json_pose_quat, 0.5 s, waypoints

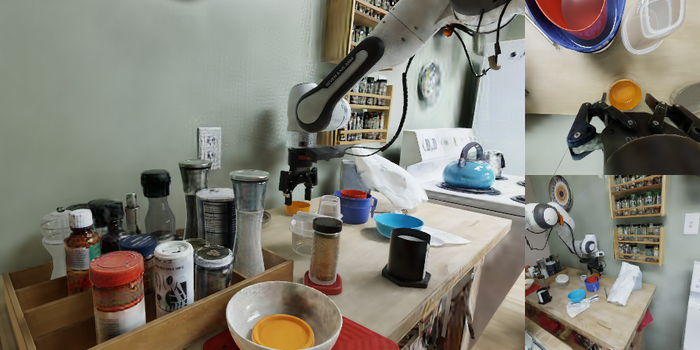R 659 78 34, -1 0 -100, -4 100 0, 88. Camera 42 780 292, 73 -66 -19, -66 -75 3
{"arm": {"position": [0.659, 0.078, 0.034], "rotation": [0.004, 0.018, -1.000, -0.001], "gripper": 0.088}}

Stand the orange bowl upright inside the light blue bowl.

{"arm": {"position": [0.661, 0.076, 0.019], "rotation": [0.003, 0.021, -1.000, 0.002]}}
